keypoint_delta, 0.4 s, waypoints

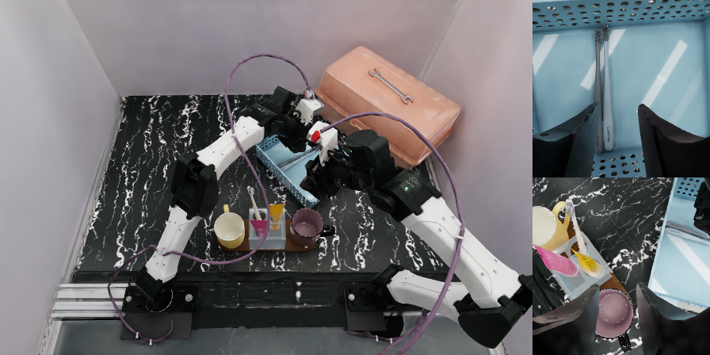R 98 665 392, -70 53 49, 59 4 81, 35. L 105 825 613, 64 71 30, 52 -11 -85, 36. Camera 943, 0 86 51, 100 0 0

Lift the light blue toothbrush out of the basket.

R503499501493493496496491505 L507539501498506496491507502
